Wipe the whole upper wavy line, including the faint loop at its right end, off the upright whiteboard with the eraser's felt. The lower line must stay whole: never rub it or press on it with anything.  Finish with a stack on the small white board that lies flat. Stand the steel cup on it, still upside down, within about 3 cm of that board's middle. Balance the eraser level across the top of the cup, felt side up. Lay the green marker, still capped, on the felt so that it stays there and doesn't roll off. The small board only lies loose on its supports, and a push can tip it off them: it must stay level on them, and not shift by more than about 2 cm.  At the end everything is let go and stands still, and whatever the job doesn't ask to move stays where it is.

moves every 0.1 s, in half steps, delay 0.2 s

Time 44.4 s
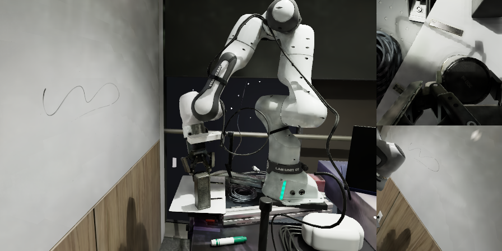C512 R515603468517595474407507463058e582451476

R489508506
R494508504
R497506503
R499504502
hold
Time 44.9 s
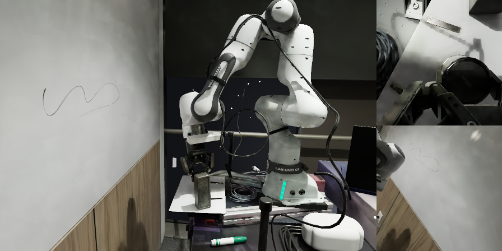C512 R514604469515596475407505464058e581451476

hold
hold
hold
R501502498
R501506498
R501508498
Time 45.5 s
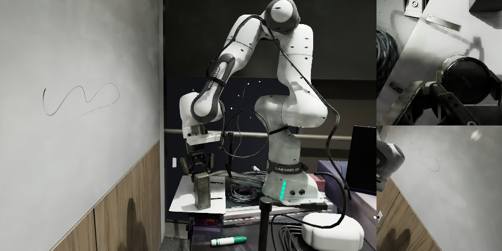C512 R514604469515596475407505464058e580451475

R503510499
R504508502
R504506502
R502502501501500498520
R502502501501500498520
